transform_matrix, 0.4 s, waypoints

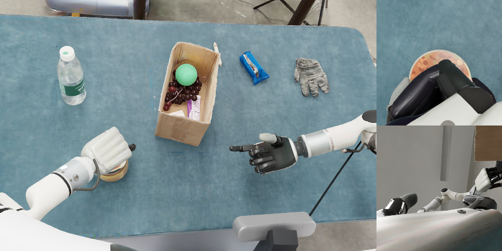R 303 -73 179, 11 80 59, 3 59 -81, 77, tips -6 85 131, -20 147 149, -16 82 75, -38 83 72, -49 78 67. L 313 255 76, 19 9 -98, 41 -91 0, 89, tips 10 71 136, 32 150 147, 25 75 72, 42 70 77, 58 68 66. Camera 9 204 880, 43 -17 -89, -7 -99 15
right matrix: 0.993 0.033 0.111 0.303 -0.109 0.591 0.800 -0.073 -0.039 -0.806 0.590 0.179; gripper: 0.077; thumb: -0.006 0.085 0.131; index: -0.020 0.147 0.149; middle: -0.016 0.082 0.075; ring: -0.038 0.083 0.072; little: -0.049 0.078 0.067
left matrix: 0.893 0.408 0.192 0.313 0.398 -0.913 0.088 0.255 0.211 -0.002 -0.977 0.076; gripper: 0.089; thumb: 0.010 0.071 0.136; index: 0.032 0.150 0.147; middle: 0.025 0.075 0.072; ring: 0.042 0.070 0.077; little: 0.058 0.068 0.066

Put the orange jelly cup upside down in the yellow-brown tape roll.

right gripper: 0.085
left matrix: 0.893 0.408 0.190 0.311 0.399 -0.913 0.087 0.255 0.209 -0.002 -0.978 0.063; gripper: 0.043
